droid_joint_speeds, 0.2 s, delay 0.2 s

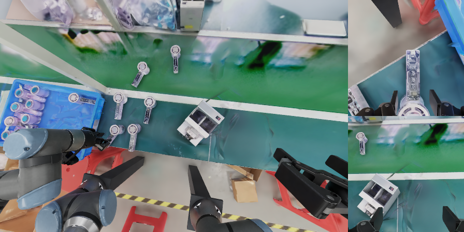R joints -71 -54 -112 -77 82 16, 379 -352 418, 47 1 -88, 1 -100 0, 88. L joints -72 -69 -145 -57 90 -133, 301 253 79, 0 -1 -100, 49 87 -1, 51. Camera 387 -126 654, 13 8 -99, 15 -99 -7

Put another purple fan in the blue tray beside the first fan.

[0.00, 0.00, 0.00, 0.00, 0.00, 0.00, 0.00, 0.02, -0.04, -0.04, 0.08, 0.00, 0.02, 0.42]
